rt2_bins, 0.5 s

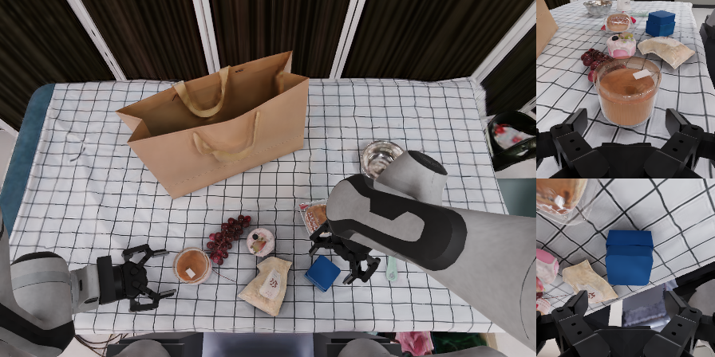R 223 -169 106, -39 36 -84, -64 -76 -3, 85. L 219 205 46, 24 -84 -49, -96 -27 -2, 85. Camera 131 -28 860, 37 -1 -93, -1 -100 0

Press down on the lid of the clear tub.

0 128 129 121 127 128 128 0 128 128 128 128 128 128 0
